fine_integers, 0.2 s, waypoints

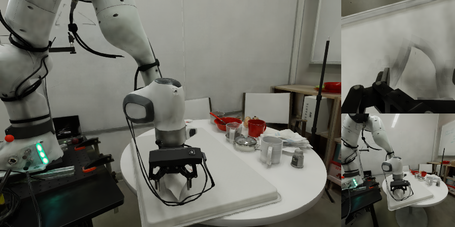R 339 -341 53, 0 0 -100, -85 52 0, 88. Camera 63 -800 459, 50 82 -28, 84 -53 -5
33900,-34059,5289,15341,-27414,26,8780

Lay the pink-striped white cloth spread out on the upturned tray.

33787,-34013,5549,15292,-27430,-11,8769
